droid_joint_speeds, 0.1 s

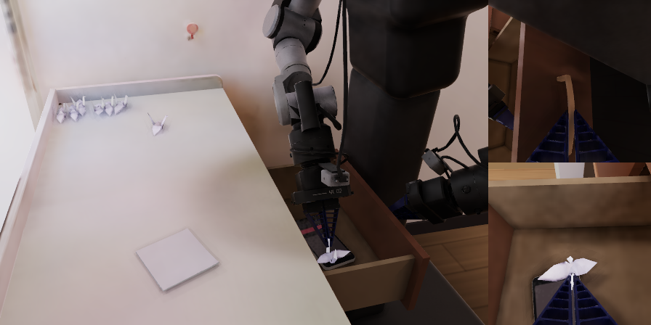R joints -33 -11 78 -81 -34 34 -105, 159 191 -75, 0 71 -70, 100 0 0, 5. L joints 51 30 -25 -91 -32 -31 133, 7 147 -70, 55 -57 -61, -74 0 -67, 9. Camera 478 771 516, -21 -82 -53, -97 24 0

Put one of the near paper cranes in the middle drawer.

[0.01, -0.01, 0.01, 0.02, 0.01, -0.03, -0.01, 0.75, 0.00, 0.00, 0.00, 0.00, 0.00, 0.00, 0.00, 1.00]
